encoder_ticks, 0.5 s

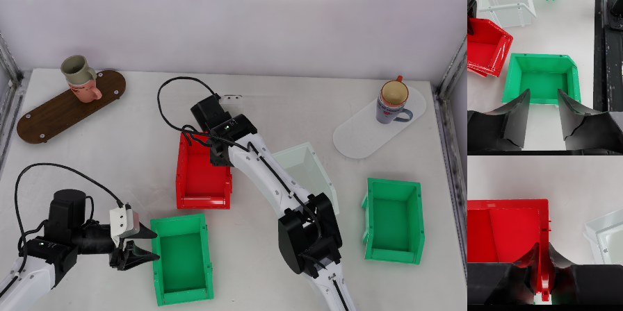R joints 35 139 131 -58 18 30, 462 -21 91, 50 -1 -87, 2 -100 3, 10. L joints -12 64 31 -8 60 36, 226 123 138, 20 -93 -32, -98 -22 2, 41. Camera -179 -64 1196, 51 2 -86, 5 -100 0
2449,3628,3538,1383,2249,2392,10,1913,2781,2399,1957,2730,2457,41

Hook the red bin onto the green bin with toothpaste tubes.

2456,3347,3297,1398,2240,2350,0,1913,2781,2399,1957,2730,2457,42
